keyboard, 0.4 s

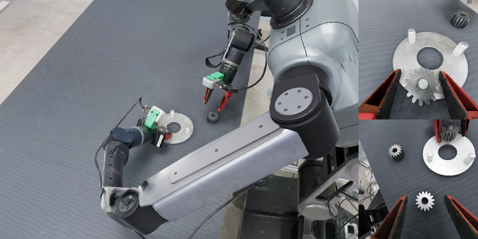R 120 746 700, -38 78 -50, -67 14 73, 57. L -60 811 630, 50 60 63, 79 -1 -61, 57. Camera 829, 0 77 64, 100 0 0

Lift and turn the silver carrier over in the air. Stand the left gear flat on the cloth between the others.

R> a21 f29 k2 e16 l17
